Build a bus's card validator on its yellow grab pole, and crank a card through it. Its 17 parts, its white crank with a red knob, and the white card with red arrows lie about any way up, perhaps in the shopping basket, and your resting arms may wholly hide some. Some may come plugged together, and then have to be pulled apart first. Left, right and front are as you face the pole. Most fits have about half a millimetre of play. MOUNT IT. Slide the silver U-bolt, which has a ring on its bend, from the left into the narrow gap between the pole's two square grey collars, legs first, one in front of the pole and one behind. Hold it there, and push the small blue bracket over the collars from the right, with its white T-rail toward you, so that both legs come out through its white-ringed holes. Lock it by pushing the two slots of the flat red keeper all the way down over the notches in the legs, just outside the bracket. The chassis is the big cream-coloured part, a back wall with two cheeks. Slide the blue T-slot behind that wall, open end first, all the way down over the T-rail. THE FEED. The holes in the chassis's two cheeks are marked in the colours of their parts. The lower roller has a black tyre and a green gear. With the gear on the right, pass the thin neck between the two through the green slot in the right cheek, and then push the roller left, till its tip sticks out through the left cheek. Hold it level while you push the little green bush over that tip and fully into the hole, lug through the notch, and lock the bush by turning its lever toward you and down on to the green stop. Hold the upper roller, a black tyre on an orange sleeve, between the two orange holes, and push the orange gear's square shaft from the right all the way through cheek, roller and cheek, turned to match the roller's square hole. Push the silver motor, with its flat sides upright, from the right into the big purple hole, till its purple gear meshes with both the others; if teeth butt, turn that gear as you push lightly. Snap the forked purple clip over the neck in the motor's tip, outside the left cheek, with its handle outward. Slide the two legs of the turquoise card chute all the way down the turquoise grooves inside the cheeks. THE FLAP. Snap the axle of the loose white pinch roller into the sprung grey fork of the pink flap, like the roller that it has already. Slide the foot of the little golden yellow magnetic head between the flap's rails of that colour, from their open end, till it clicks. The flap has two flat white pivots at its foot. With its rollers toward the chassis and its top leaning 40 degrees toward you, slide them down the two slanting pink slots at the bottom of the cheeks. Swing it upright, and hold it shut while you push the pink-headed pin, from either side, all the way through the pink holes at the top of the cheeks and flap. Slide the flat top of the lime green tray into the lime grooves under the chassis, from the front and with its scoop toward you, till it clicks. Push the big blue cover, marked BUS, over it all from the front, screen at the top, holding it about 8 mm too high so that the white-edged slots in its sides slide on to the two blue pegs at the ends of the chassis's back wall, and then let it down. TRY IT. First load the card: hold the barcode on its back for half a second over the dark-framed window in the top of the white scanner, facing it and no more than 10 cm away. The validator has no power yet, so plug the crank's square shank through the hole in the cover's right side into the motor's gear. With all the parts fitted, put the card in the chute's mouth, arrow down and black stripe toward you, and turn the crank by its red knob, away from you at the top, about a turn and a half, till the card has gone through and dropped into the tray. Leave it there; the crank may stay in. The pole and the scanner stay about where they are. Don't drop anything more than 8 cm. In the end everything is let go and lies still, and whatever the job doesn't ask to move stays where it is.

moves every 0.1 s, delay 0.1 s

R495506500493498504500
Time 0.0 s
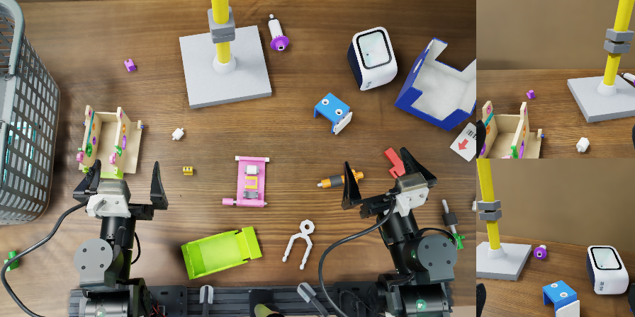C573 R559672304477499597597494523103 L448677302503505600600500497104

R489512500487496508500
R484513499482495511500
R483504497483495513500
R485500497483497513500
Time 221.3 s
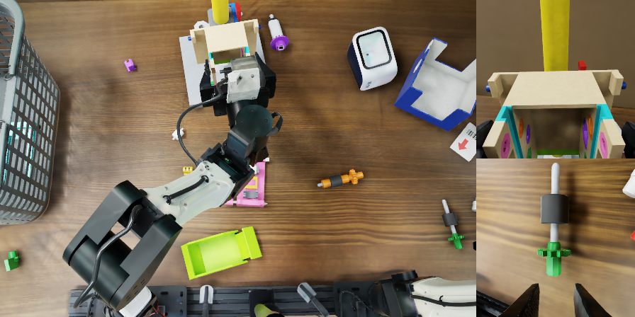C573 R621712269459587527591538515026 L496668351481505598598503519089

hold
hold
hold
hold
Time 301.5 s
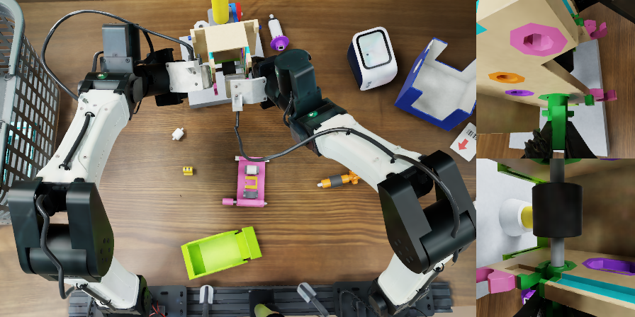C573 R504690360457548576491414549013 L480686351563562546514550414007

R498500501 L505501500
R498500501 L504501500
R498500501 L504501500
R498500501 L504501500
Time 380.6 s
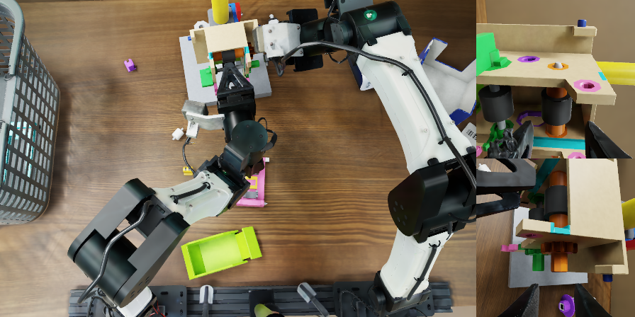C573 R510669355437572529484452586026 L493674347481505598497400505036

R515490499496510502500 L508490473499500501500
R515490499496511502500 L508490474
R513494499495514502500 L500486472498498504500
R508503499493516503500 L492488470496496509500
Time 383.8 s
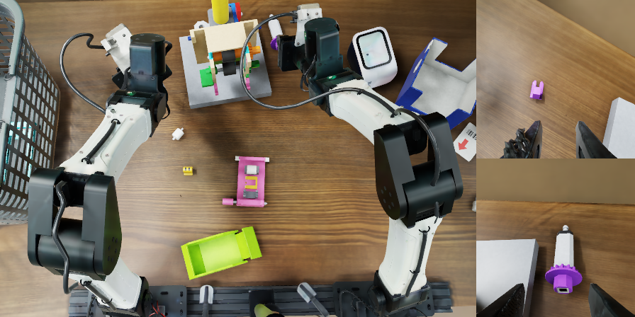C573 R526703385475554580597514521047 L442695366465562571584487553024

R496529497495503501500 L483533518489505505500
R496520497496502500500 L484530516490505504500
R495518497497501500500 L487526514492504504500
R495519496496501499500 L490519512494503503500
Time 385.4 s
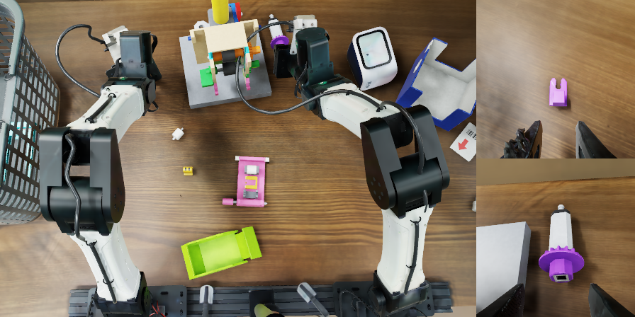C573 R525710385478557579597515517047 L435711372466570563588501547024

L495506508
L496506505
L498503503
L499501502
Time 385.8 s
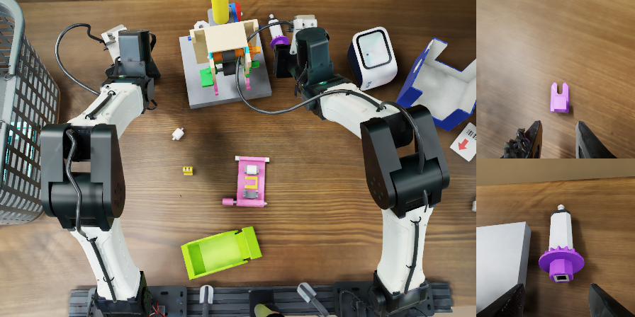C573 R525710385478557579597515517047 L433713373465570562588501548024

L500499502
hold
hold
hold
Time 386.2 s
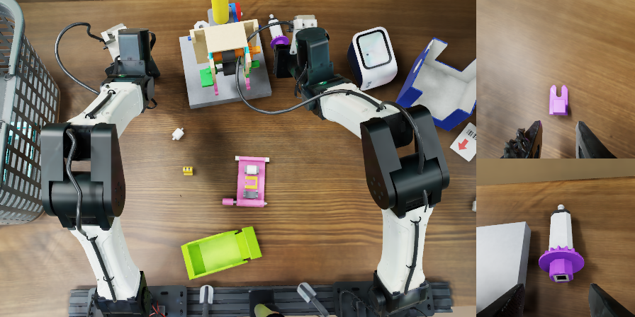C573 R525710385478557579597515517047 L433712374465570563588501548024

hold
R501505502499500502500 L499506502499500499500
R501509504499501504500 L498511504
R502511506499501505500 L498513504
R502507506499501505500 L499510502
R502502506500501505500 L500506503
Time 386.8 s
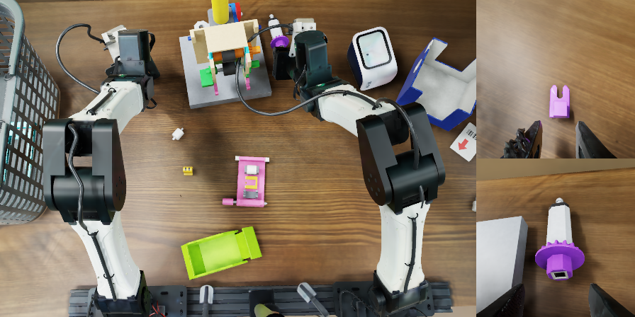C573 R525715385477558578597517516047 L433716374466571561588501548024

R502498508501501506500 L500504505
R502499509501501506500 L499506505
R502501509501501506500 L499508503499501500500
R503501510501501506500 L498508503
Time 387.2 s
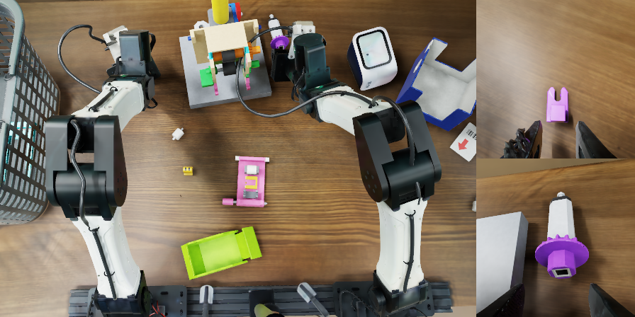C573 R524717385475557578597521515047 L432718376466571562588501548024

R504497510501501505500 L499505502
R505493509501501504500 L500502502
R506490510502501503500
R506489510502501502500
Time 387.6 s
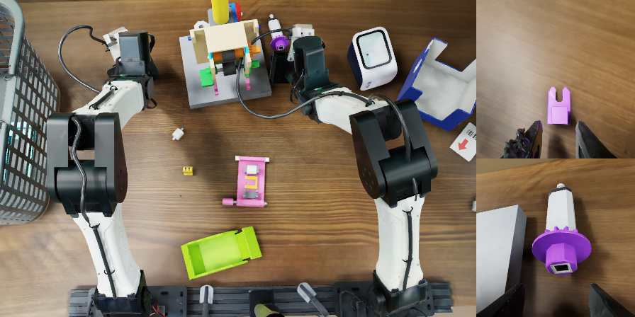C573 R524719385474558578596523515047 L432720376466571561588501547024

R506489509502501502500
R506490509502501502500
R505493506
R502495504
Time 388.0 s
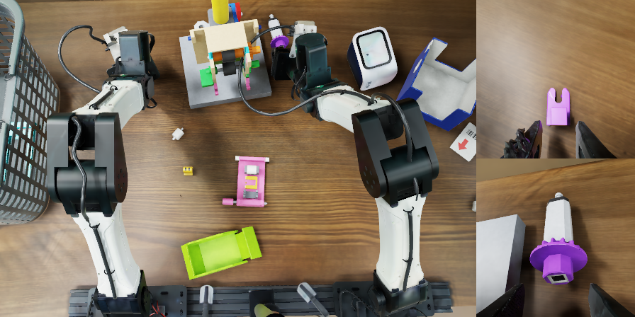C573 R525717387474556579596524514047 L432719377466571562588501547024

R500497501
R499498500
hold
hold
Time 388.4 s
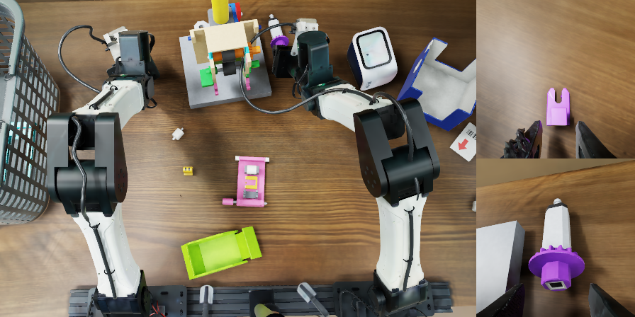C573 R525716388474556579596525514047 L432719377466571562588501547024

R498502503 L499502502
R497504506 L498504504
R497505506 L498505503
R497509504 L497505502
R497511504 L497504502
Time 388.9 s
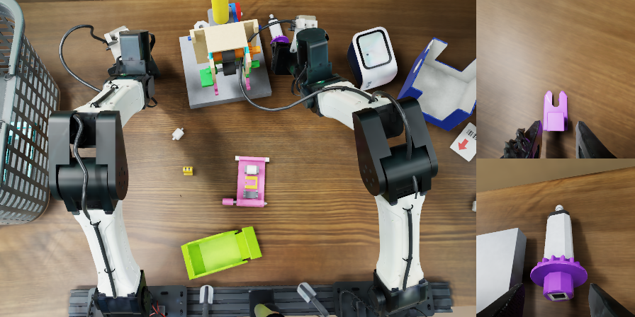C573 R525716390474555579596525515047 L432721378467571562588501547024

R496510505 L496503504
R496508503 L496504504
R497506500 L495506505
R498505499 L496505503
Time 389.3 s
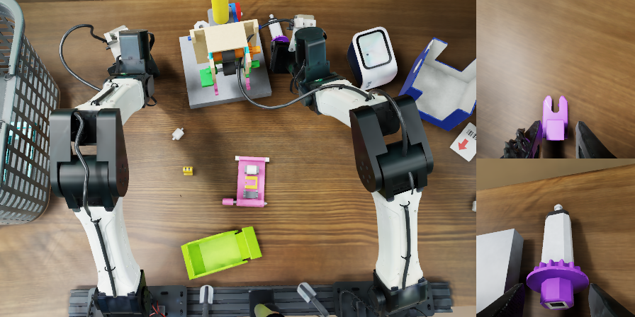C573 R524718391474555579596525514047 L431722379467571562588501547024

R498504499 L497503501
R498504499 L498501500
R498504499
R499504500
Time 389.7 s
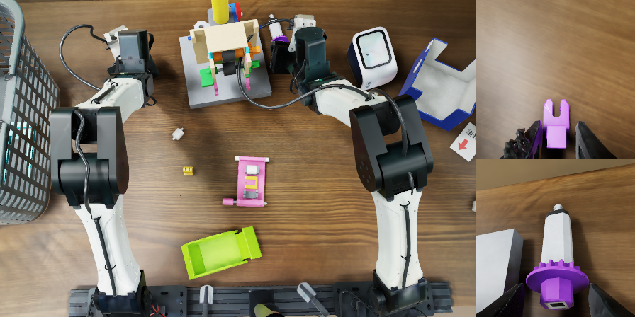C573 R524718391474555579596525514047 L431723380467571562588501547024

R500504499
R499502499
hold
hold
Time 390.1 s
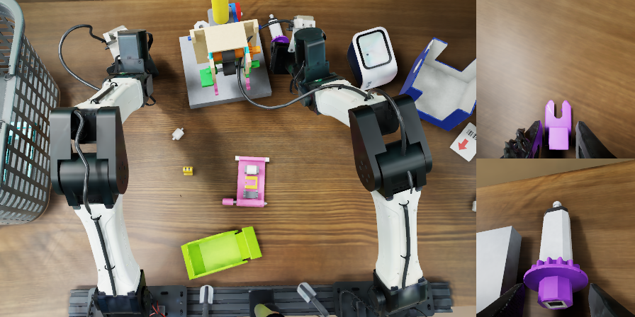C573 R524719391474556579596525514047 L431723380467571562588501547024

R499500500500500500460 L500500500500500499476
R499500500500500500460 L500500500500500499476
R499500500500500500474 L500500500500500500489
R500500500500500500478 L500500500500500500489
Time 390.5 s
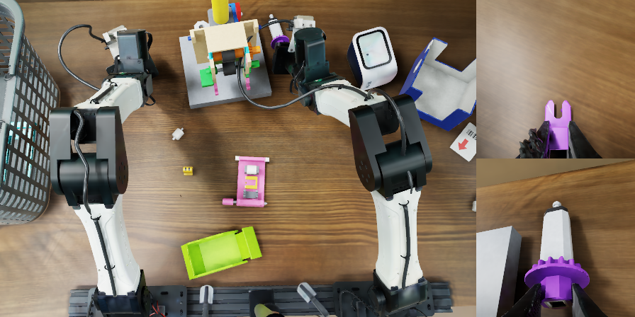C573 R524719391474556579596525514022 L430723380467571562588500547011

R499500500500500500478 L500500499500499500489
R499500500500500500478
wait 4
R500493500 L501492499
R500485500 L501485499
R500471500502495497490 L506474499503499495490
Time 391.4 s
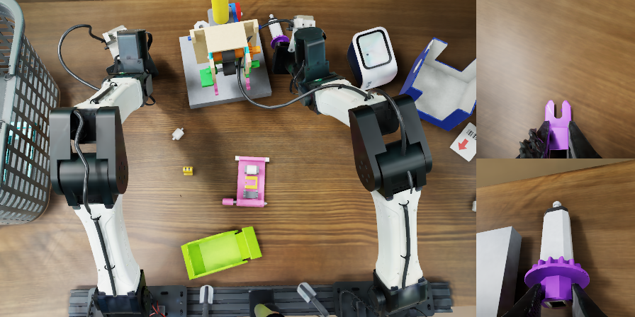C573 R524719391474556578596525514022 L430723380467572561588501547011

R501458501504490495490 L512463498507499490490
R501449502508484492490 L518456498512498485490
R500442505512479491490 L523452496515498481490
R501437508516476491490 L525458493515499478490
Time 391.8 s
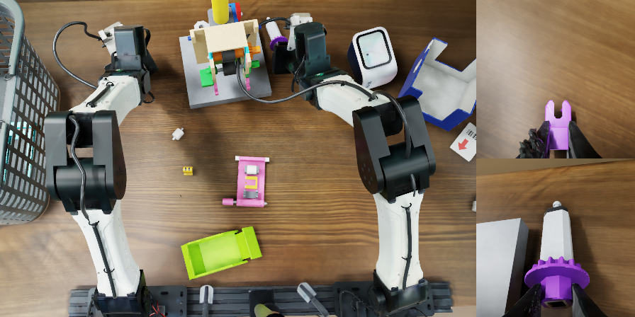C573 R523716389470561573595519524022 L433715380472570566586488549011

R503433509518475491490 L526466490513499476490
R502434507519475490490 L528471487512500475490
R500437504520474490490 L529472486512501475490
R500439502521474490490 L529470485511501475490
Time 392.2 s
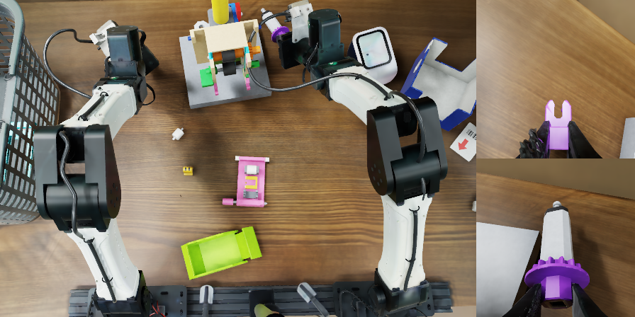C573 R523707391459557571589507546022 L438708377484565574579463549011

R501441501521474491490 L529470484510502474490
R503442500522475491490 L530470482510503474490
R503442498523475491490 L531470480510503474490
R503443496523475491490 L531472477508504474490
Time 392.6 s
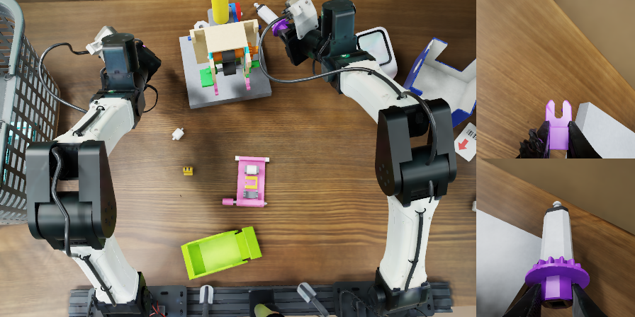C573 R523701390448552567576492565022 L445701374499558581568441544011

R503444495524475491490 L530472476508505473490
R505445494525476491490 L531472475507506473490
R506447493525476491490 L532473472506507473490
R507450491525476492490 L533474470505507473490
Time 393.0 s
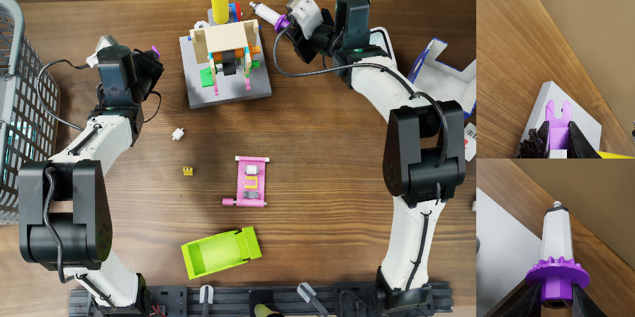C573 R524695388438548562559476577022 L452694368514549586551422536011

R507451490526476492490 L533474468505508473490
R508453488526476493490 L532475467503509473490
R508454488527476493490 L532476465502510474490
R509455487528476494490 L533477463502511474490
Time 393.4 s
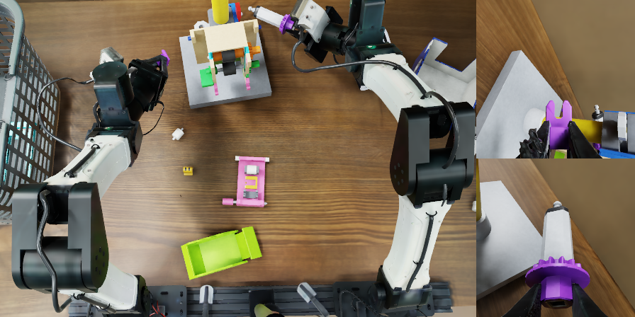C573 R526692385429544555540460582022 L459688361529539588531410530011

R510457486528476495490 L534477461502512474490
R511459484528476495490 L536480459500514474490
R512461483529477496490 L538482459499515475490
R512463482530477497490 L541485465498515477490
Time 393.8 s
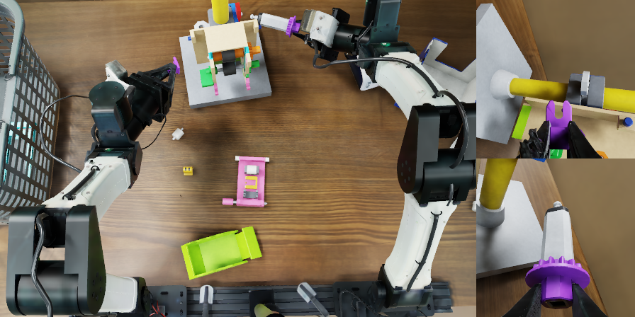C573 R529690382421538548520443579022 L466681352544526586511403524011

R513466481530477498490 L542488471497515479490
R513469479529478499490 L537495487496511486490
R514471479530479500490 L530500500496507491490
R513473478530480501490 L520504503497505496490
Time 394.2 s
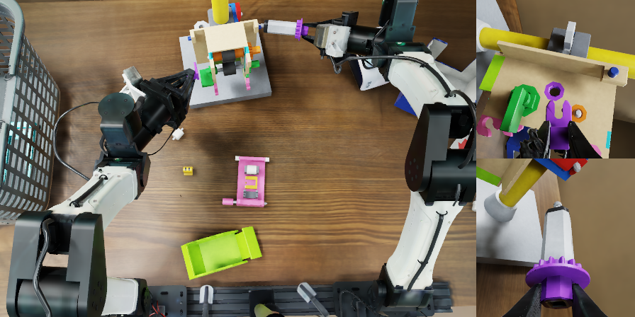C573 R533687378413530540505425566022 L477680349556519581497403525011

R512475476530481502490 L512499502500503498490
R510478475529482502490 L507493499
R508481473529483503490 L506493499
R500483473527485503490 L506494498
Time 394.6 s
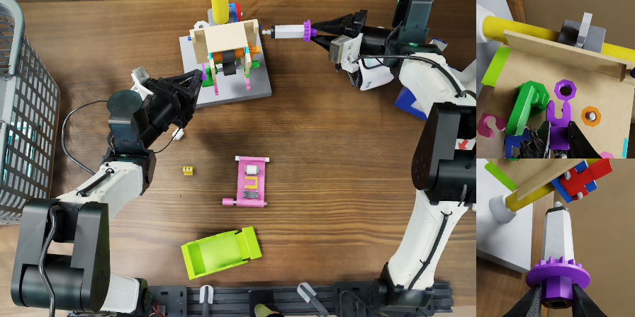C573 R536684373408520533496410544022 L478681350557520580496404527011

R493484473523487503490 L506494498
R490484475517489503490 L505494499
R490483479511492502490 L503495499
R488481482507494502490 L502496499
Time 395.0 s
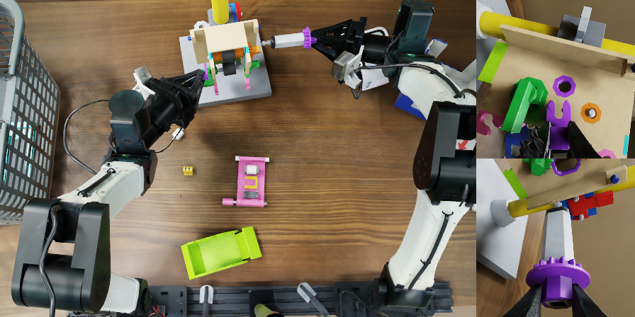C573 R535685370405514528494404528022 L480680350558519579496404526011

R487481484506495502490 L501497499
R486480485504496502490 L501497499
R488482486502497502490 L500497499
R488482487501498501490 L500497499
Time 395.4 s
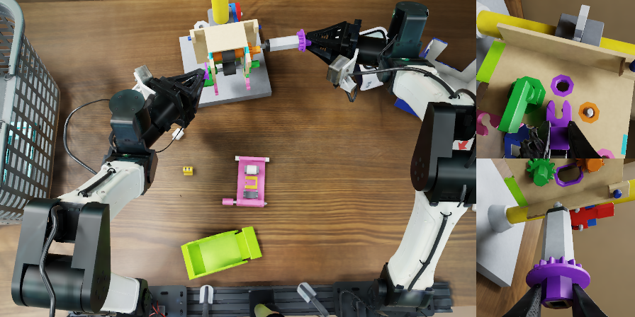C573 R532685368404512527494403524022 L480680350558519579496403526011

R491483488 L500497499
R494483489 L500498499
R497483490 L500498499
R499484491503499501490 L500498499
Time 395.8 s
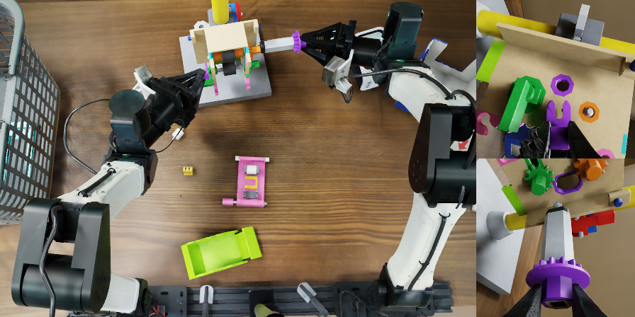C573 R530684368404513526494404526022 L480680349558519579496403526011

R498483491503498501490 L500498499
R498484490
R499486492
R499491494
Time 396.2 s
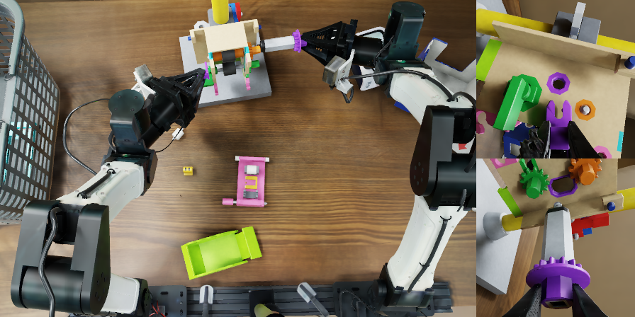C573 R530681367404512526494403523022 L480679349558518579496403525011

R499497495
R499501497
R499501498
hold
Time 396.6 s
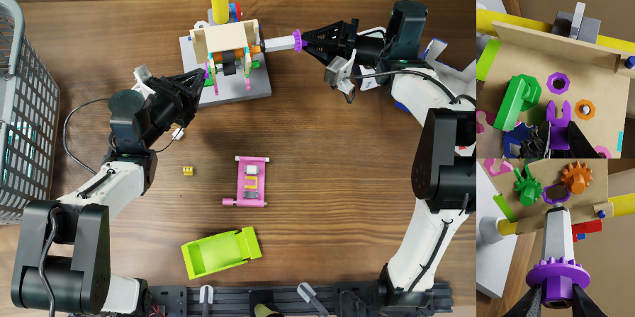C573 R530680366404511525495403523022 L480679349558518579496403525011

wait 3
R497501499
R493502498
R491502497
R490501498499500500490
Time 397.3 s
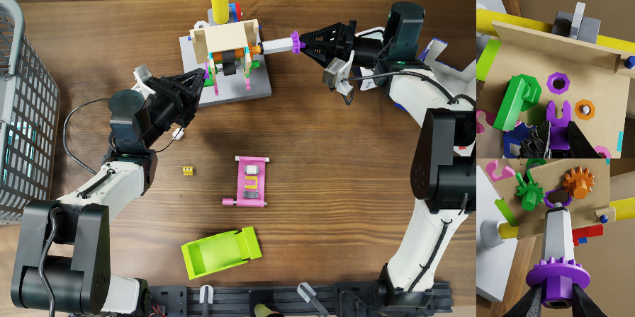C573 R527681364403511523495403523022 L480679349558518579496403525011

R494500500
R496499502
R497499503
R496499503
